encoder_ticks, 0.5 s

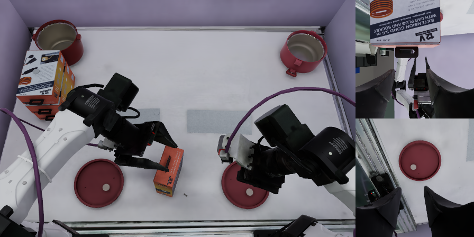R joints 35 65 70 -78 -14 -37, 147 -176 190, 8 36 -93, 97 -26 -2, 40. L joints -30 88 78 -71 38 -103, 194 39 211, -22 -59 -77, 94 -34 -1, 58. Camera -2 28 854, 42 -3 -91, -3 -100 2
2449,2791,2842,1165,1891,1623,40,1702,3047,2934,1240,2485,871,58

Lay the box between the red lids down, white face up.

2450,2791,2842,1165,1891,1623,39,1676,3028,2856,1317,2485,836,58
